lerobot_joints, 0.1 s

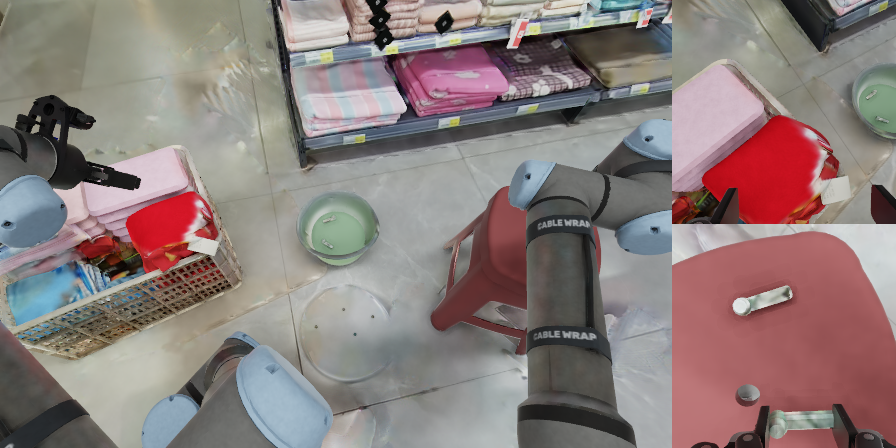R joints -91 -101 -85 -84 90 -252, 569 -390 465, 0 0 -100, -95 32 0, 46. L joints -23 -66 -103 -89 64 64, 374 486 604, 48 0 -88, 0 -100 0, 87. Camera 87 -38 1171, 47 14 -87, 28 -96 0
{"right_j1.pos": -90.8, "right_j2.pos": -101.1, "right_j3.pos": -85.3, "right_j4.pos": -83.5, "right_j5.pos": 90.0, "right_j6.pos": -252.2, "right_grip.pos": 52, "left_j1.pos": -23.1, "left_j2.pos": -66.5, "left_j3.pos": -103.1, "left_j4.pos": -88.6, "left_j5.pos": 63.8, "left_j6.pos": 63.8, "left_grip.pos": 99}

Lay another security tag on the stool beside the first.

{"right_j1.pos": -93.4, "right_j2.pos": -102.8, "right_j3.pos": -86.4, "right_j4.pos": -80.8, "right_j5.pos": 90.0, "right_j6.pos": -268.7, "right_grip.pos": 6, "left_j1.pos": -23.1, "left_j2.pos": -66.5, "left_j3.pos": -103.1, "left_j4.pos": -88.6, "left_j5.pos": 63.8, "left_j6.pos": 63.8, "left_grip.pos": 99}
